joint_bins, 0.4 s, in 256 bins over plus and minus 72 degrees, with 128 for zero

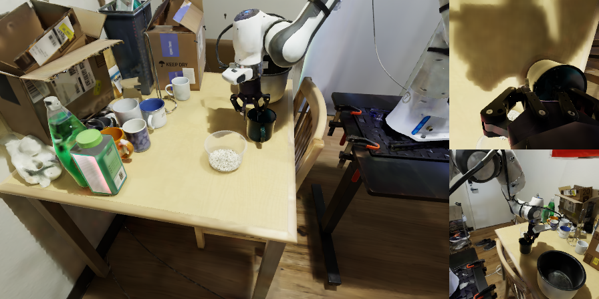R joints -20 33 24 -116 -20 138 -71, 568 44 73, -11 0 -99, -99 4 11, 36. Camera 577 784 590, 9 -73 -68, -99 -12 0

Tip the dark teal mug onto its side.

128 114 134 127 130 116 129 107
